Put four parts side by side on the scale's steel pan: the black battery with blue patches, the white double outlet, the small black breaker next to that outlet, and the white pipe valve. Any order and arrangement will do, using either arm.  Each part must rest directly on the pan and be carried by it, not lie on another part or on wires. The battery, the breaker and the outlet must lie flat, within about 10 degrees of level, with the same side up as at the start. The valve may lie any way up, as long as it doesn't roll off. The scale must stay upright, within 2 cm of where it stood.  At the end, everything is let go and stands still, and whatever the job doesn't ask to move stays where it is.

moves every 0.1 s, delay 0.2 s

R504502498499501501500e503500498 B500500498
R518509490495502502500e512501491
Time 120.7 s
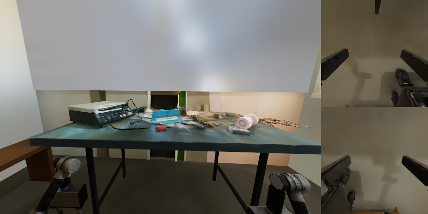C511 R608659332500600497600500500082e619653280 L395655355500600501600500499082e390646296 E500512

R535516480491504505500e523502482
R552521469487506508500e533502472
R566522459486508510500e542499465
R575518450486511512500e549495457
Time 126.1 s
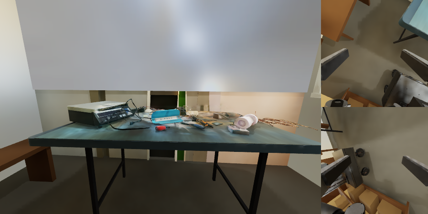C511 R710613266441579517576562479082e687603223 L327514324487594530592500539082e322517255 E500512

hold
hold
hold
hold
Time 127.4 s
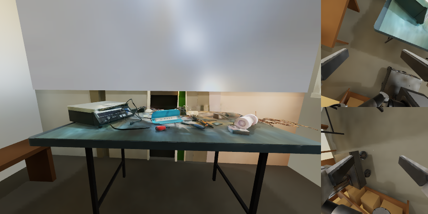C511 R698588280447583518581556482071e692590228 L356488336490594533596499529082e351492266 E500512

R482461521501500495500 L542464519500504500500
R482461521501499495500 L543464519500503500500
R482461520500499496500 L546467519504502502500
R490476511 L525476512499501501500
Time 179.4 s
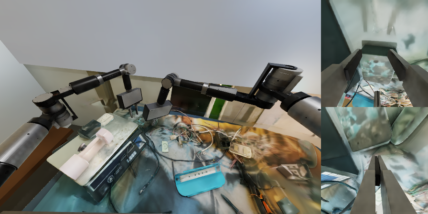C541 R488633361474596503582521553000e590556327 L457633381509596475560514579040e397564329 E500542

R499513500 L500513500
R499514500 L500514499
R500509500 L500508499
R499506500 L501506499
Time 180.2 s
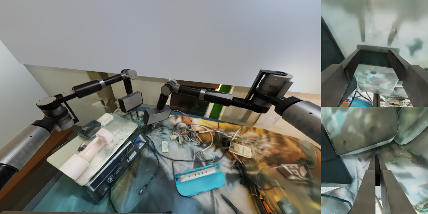C541 R487642361474597503582520553000e589561327 L457640381509596475560514579040e397567329 E500542

R492500504 L507501494
R494498503 L505497496
R500500500 L500500500 B500500500
R500500500 L500500500
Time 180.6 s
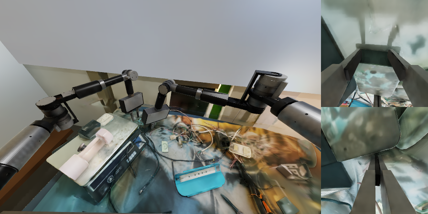C541 R486642363476597502582519554000e585562326 L458640380507597477559515579040e397567329 E500542

R503497499 L502499499
R503497498 L501499499
R502498499 L501499499
L500500500
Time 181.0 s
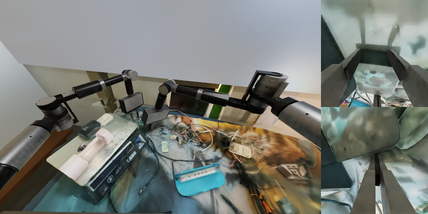C541 R486642362475597502582520554000e586562326 L458640380508597476559515579040e397567329 E500542

hold
hold
hold
R498500501 L502500498
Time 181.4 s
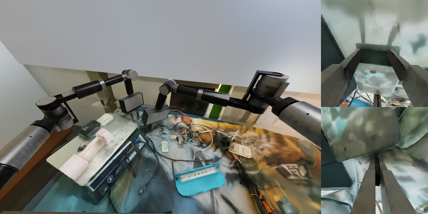C541 R486642362475597502582520554000e587562326 L458640380508597476559515579040e397567329 E500542

R497500502499499500500 L504500498
R498497501 L502497499
R499495500 L501495499
R500487501 L502487499
R499479501 L502479499
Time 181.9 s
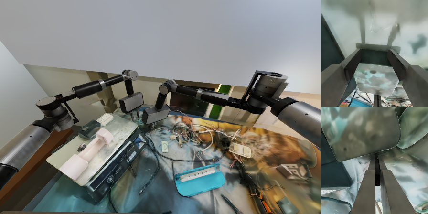C541 R486642362475597501581520554000e586562326 L458640380508597476559515579040e397567329 E500542

R499478501 L502478499
R499481501 L502481499
R499489501 L502489500
R499496501 L501496500
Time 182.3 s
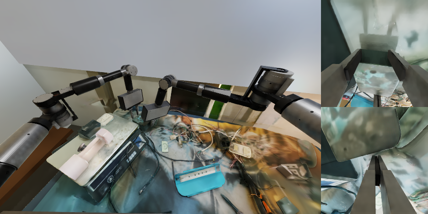C541 R486634362475597501581520554000e586558326 L458633379508597476559515580040e397564329 E500542

hold
L502500499
L502500499
L502500499
L502500499
hold
R500480503 L503480501
R502461506 L505461503
R500452505 L505451503
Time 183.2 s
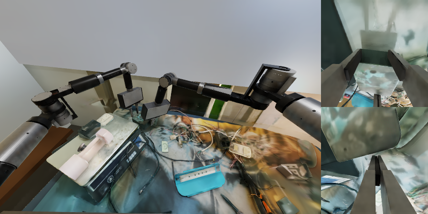C541 R486631362475597500581520554000e586556326 L458629380508597476559515580040e397561329 E500542

R499450503 L504450500
R498461502 L503461500
R498473501 L503473500
R495487496 L499487494501500500500
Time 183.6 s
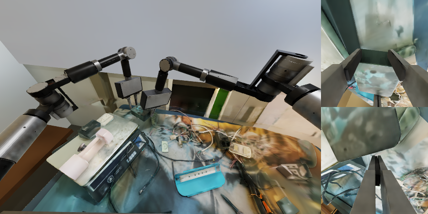C541 R487613363476597500581520554000e585547325 L459611381508597476558515580040e400552329 E500542

R492495492501499501500 L495496489
R491499490 L493499487
R490499490 L493500488500499499500
R492500493 L495500491
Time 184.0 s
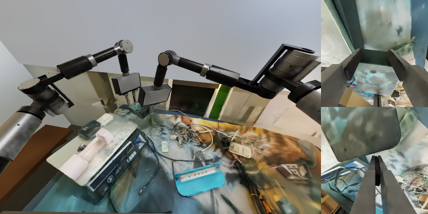C541 R485608361475597501581520555000e584544325 L457606378507597477558514580040e396549328 E500542

R493500493500499501500 L494499490
R491499491 L494499488499499500500
R490499490 L493499488
R490500490501499501500 L493500488
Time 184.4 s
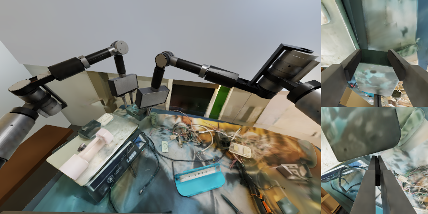C541 R482608358475597501580521556000e583544325 L454606374508597478557514581040e389550328 E500542

R493500493 L495500491500500500500
R493499493 L495499490
R491499491500499501500 L494499488500499500500
R490500490 L493500488
